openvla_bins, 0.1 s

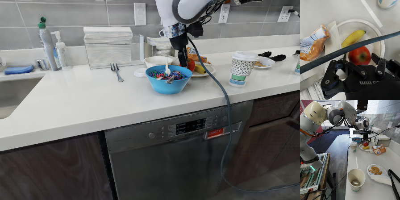R 182 -163 711, 39 71 58, -18 68 -71, 88. Camera 248, 0 -87 -50

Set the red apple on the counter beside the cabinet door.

128 128 128 128 128 128 244
